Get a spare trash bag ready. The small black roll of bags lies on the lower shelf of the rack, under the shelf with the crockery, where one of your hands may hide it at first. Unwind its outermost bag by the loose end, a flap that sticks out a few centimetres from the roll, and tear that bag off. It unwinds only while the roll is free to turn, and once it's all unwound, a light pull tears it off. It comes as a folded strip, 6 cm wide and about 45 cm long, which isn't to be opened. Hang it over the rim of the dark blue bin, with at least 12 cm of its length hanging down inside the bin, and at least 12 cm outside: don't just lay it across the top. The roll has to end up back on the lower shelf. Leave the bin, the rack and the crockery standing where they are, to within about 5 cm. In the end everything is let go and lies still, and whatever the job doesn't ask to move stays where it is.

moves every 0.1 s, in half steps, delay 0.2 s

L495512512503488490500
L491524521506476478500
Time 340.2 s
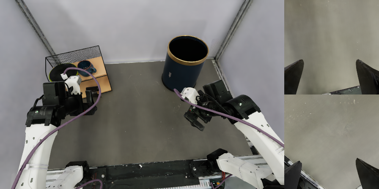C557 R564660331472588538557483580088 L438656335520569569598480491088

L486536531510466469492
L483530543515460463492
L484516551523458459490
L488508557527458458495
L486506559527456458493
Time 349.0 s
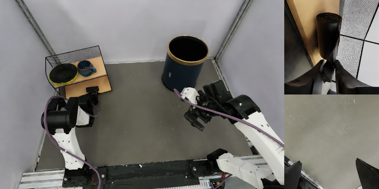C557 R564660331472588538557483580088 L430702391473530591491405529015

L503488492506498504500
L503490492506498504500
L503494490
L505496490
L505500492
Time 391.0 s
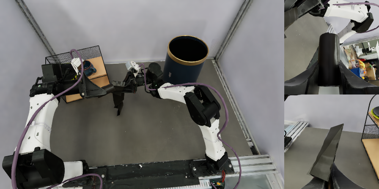C557 R475650364404495472472501596003 L461634341593511535527415455027

R553480542493538481498 L447554542534456532490
R553488542489540483498 L445552544534454532490
R555482542489542485498 L445554548534454532490
R559472542491542487498 L442554550536452533490
R559466542493542489498 L442556554532452534490
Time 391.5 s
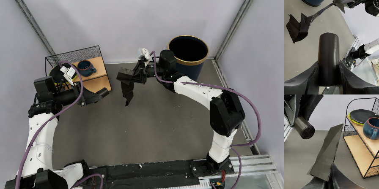C557 R485637368400501491491500600003 L454644342581517556549428451027

R561464542495542490498 L442556558530450536490
R561466542493542489498 L442556562527448540490
R561468544493542489498 L441562564525448542490
R561464544493542489498 L445564566525448544490
R561454544495542492498 L445566568525448544490
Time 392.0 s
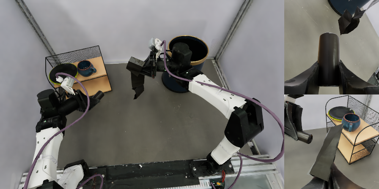C557 R499626371402506517517502599003 L447659347559522578574445460027

R561440544498542494498 L443564568527446546490
R563432544500542494498 L439558570529446546490
R565430543500542494498 L437554572531444546490
R565432543500542494498 L433552574531444546490
R565438543498542494498 L435546576533442544490
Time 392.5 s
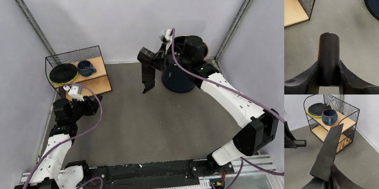C557 R511616375409512539540503592003 L442677354534528590591466476027

R565440541498542494498 L434536580535442543490
R548456535498532494498 L443504568536452533490
R530474528500520496498 L447494567538454529490
R513490521500510498498 L451480565542456525490
R505498520 L456488563541458523490
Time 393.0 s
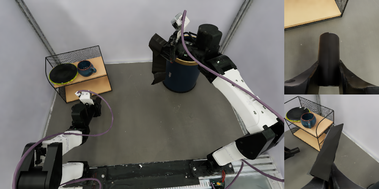C557 R521606378419515557558502581003 L437694362507528596599486496027

R503492520 L467486546533468516490
R501488518506504500498 L467472540533470514490
R499488518506502500498 L469460538533472512490
R497492516 L475472536529474512490
R495502514 L480482535523476510490
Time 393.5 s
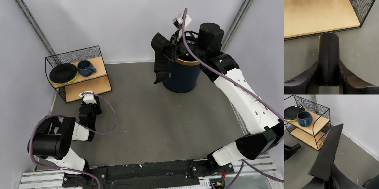C557 R522606379421516559560502580003 L433699368492520598599495509027

R495510514 L483474537525478510490
R495508508 L483466539526480508490
R496502502 L485466537526482508490
R498496498 L486470533524482508490
R498494498 L486474531522482508490
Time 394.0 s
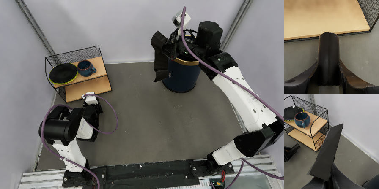C557 R522606381421516559560501580003 L431703371484515598599499517027

R498496496 L490472527520484505490
R500498496 L492468524518488505490
R500500496 L493466520516490503490
R500500496 L493470518514492503490
L495472518514492503490
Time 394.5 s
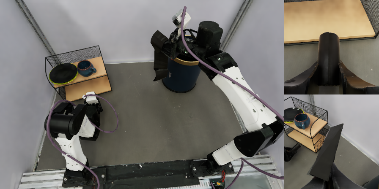C557 R521605381421515560560500580003 L430703373479511597598500521027

L495472518514492503490
L495476516512492503490
L495488508506494502490
hold
hold
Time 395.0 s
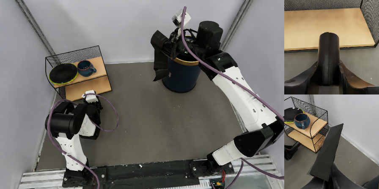C557 R521605381421515560560500580003 L429700376476505597597500524027

L500504500
L502504500
L502504500
L502502500
L502504500
L502504500
L502504500
L502504500
L502504500
L502504500
L502504498
hold
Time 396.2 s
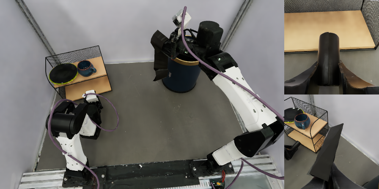C557 R522605381421515560560500580003 L429699376475504597597500525027

hold
hold
hold
hold
hold
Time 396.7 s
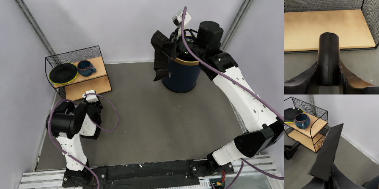C557 R522605381421515560560500580003 L429700376475505597597500525027

L490504527
L478506555
L473508570500502500490
L465510576
L467516568
L474516564
L479514547498506500490
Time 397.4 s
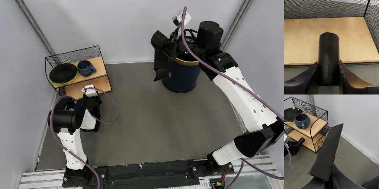C557 R522605381421515560560500580003 L426700386474504597597500526027

L481516537
L482516529
L484514529
L486510525
L487506521
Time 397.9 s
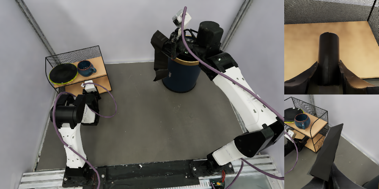C557 R522605381421515560560500580003 L423704396476505597597499524027

L487504517
L485506515
L485510513
L483512513
L485508511
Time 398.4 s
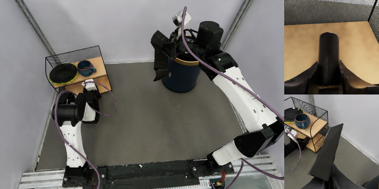C557 R522605381421515560560500580003 L423706398477505597597499523027

L487500507
L488500503
L488500501
L488500501
L488502501
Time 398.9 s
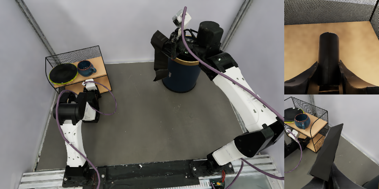C557 R522605381421515560560500580003 L423707400477505597597499523027

L488500501
L490500501
L494500500
hold
hold
hold
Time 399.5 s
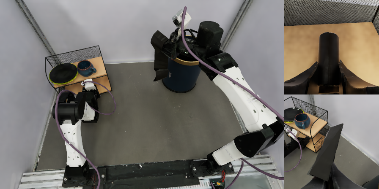C557 R522605381421515560560500580003 L421707400477505597597499523027

L500500500500500502514
L500500500500500502510
L500500500500500500509
hold
L502496500
L502496500
L500496500500498500516
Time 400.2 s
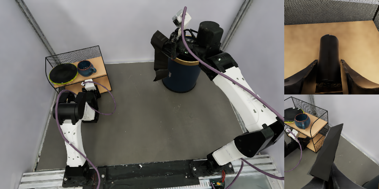C557 R522605381421515560560500580003 L421708400477505597597500523037

L500496500500500500516
L500496500500500500512
L502496500
hold
hold
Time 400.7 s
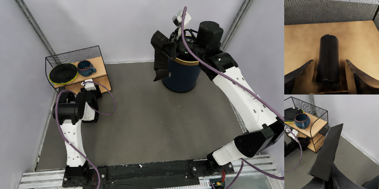C557 R522605381421515560560500580003 L421708400477505597597500523052

L508494474
L516492447
L524484419
L528468408500504500500
L527466432
L524452438502512498500
L524444438500518498500
L527446428496522498500
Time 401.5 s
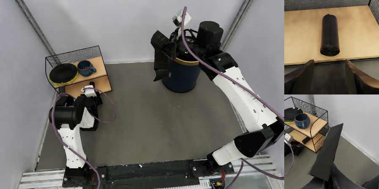C557 R522605381421515560560500580003 L424706386479509597598501521052

L537440434494530498500
L544448441492536497500
L540472449486534499500
L551478459486540499500
L562482470486544501500
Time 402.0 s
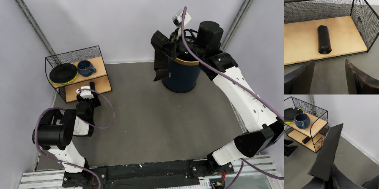C557 R522605381421515560560500580003 L428691377491505600600499509052

L558496476484540501500
L562484480488542501500
L567470487492544501500
L559468492494540502500
L562450496498542500500
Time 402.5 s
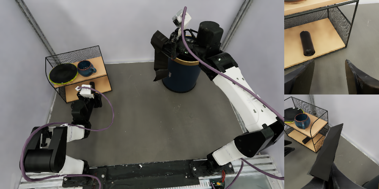C557 R522605381421515560560500580003 L437683373513508599599498487052

L567448495498546500500
L559460494496540500500
L565452492498544502500
L569450489498546502500
L561458490498540502500
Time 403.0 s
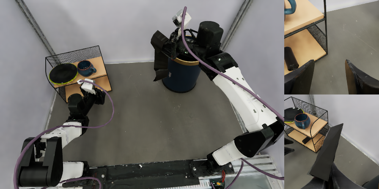C557 R522605381421515560560500580003 L446673373535507594594497465052

L567450489500544500500
L573448485500548500500
L567456485498542500500
R498500500500486502498 L573448487500546500500
R498500498500470502498 L577450485500548500500
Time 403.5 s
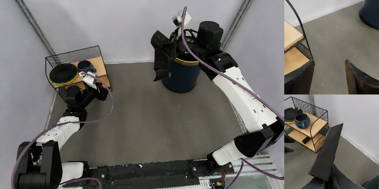C557 R522605381421515560560500580003 L454663374554505584584498446052

R498500498500468504498 L567460487498542500500
R492498499502460504498 L573462491498546496500
R485490491504452504498 L577472493494548496500
R485478489508458505498 L567484495492542495500
R489476487510454507498 L571474493494544494500
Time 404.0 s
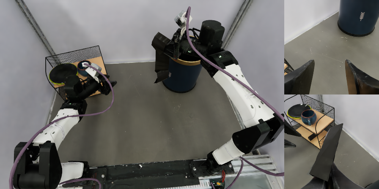C557 R523608382413516547548504588003 L465650374574501568568500426052

R491482481508448507498 L575466491495548492500
R491482485508456505498 L567474493495540492500
R493486489506468502498 L571470493495544492505
R493490485504480500498 L573468489493546491505
R495488486504488500498 L563470494495540492500
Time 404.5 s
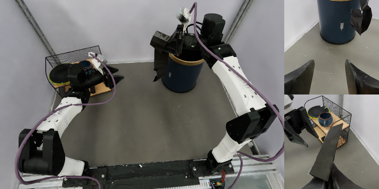C557 R522607383405512527528503596003 L475643376586497551551500414053

R497488490504492502498 L563466494497540492500
R498490496 L559470490495538492500
R498490498 L563468492495540492500
R498492500 L547478493494530494500
R500494502 L541486491494526496500
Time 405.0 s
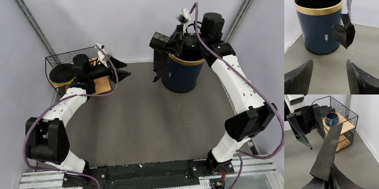C557 R521606381403511521521503598003 L484636378594493532532499405056

R500502504 L535490490494524496500
R500504504 L534488494494522496500
R500502504 L532492498494520498500
R500502504 L528496496494518498500
L528496496494516498500
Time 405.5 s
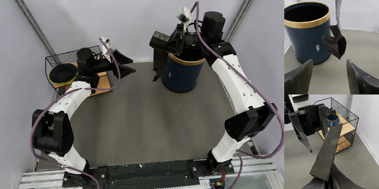C557 R521605381403510520521502598003 L491630378598489518518500402056

L526498496494516498500
L526498498492516499500
L522500500492514499500
L518504499492510499500
L514510497492506499500
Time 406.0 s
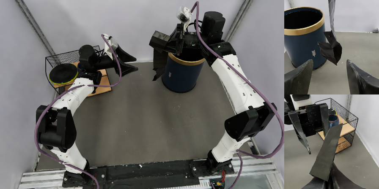C557 R521605382403510520521501598003 L494628378599488511511501401056

L512514497490506499500
L512514499490504501500
L512516499490504501500
L510516501490504501500
L508512501492502501500
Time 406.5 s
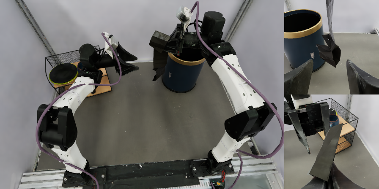C557 R521605382403510520521501598003 L495627378599487509509501400056

L502508502494500502500
hold
hold
L498496500
L498496500
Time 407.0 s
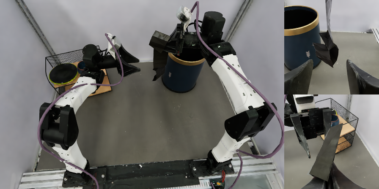C557 R521605382403510520521501598003 L496629378599488508507496400056

L498496500
L498494500
L498494500
L498494500
L498494500
L498494500
L498496500
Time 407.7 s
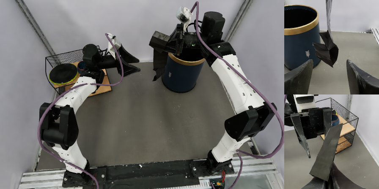C557 R521605382403510520521501598003 L496630378599489508507496400056

L498494500
L498496500
L498494500
L498496500
L498496500
L498496500
L524494506502504494500
L547492511503508488500
L571490517501512484490
L585504522495514484490
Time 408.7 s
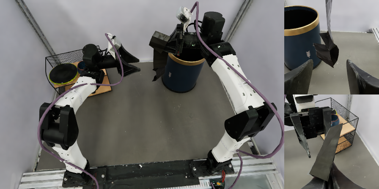C557 R521605382403510520521502598003 L497627378599487507507499400056

L581516520491510487488
L567514519491504491495
L559508512492500495493
L553502514492498495500
L541514515490498499500
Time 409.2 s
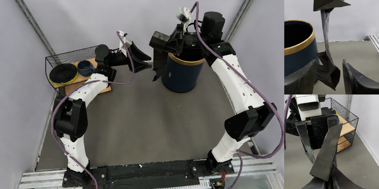C557 R521605382403510520521502598003 L511625379598480499499502400042

L541528521488496501500
L539538523486496503500
L541538521486496503500
L533536520488496503500
L529534520490498503492
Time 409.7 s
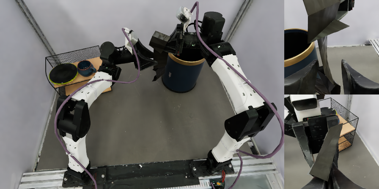C557 R521605382403510520521502598003 L517622379598479499499502400040

L529534518490498501492
L531534518490498501494
L533536516490498503500
L535532514490498503500
L529532514490498503500
